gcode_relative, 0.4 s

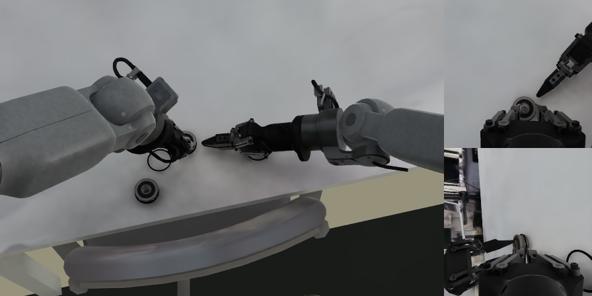R 536 -38 22, 28 86 -42, -13 -40 -91, 6. L 543 -3 35, 19 -34 -92, -87 -50 0, 28. Camera 119 26 1093, 35 -8 -93, -22 -98 0

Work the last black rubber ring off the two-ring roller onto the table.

T1 G91 G1 X0.8 Y-1.6 Z-1.4 A0.0 B-0.1 C-0.2 S5.9
T2 G91 G1 X0.6 Y0.3 Z-1.0 A0.0 B0.4 C-0.1 S8.7
